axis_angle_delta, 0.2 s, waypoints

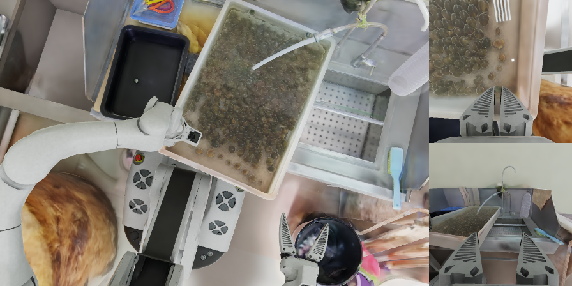R 335 -410 254, 92 3 -38, 2 -100 -2, 119. L 493 41 129, -4 1 -100, -99 15 4, 17. Camera 374 -127 1400, 10 3 -99, 25 -97 0

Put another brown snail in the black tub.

right position: 0.0 0.0 0.0; gripper: 11.9
left position: 0.5 0.0 5.6; rotation: -0.34 -0.36 0.87 0.3; gripper: 1.5
